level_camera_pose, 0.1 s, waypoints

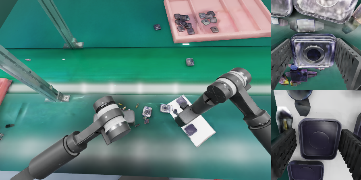R 213 620 152, 0 100 1, 84 -1 54, 49. L -87 620 120, 1 100 1, 100 -1 8, 47. Camera 636, -2 90 43, 100 2 0
R553655288500600501584499554049 L478655280501600501600499508047

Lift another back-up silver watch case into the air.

R553652287500600500584500554046 L478651280501600500600499508031
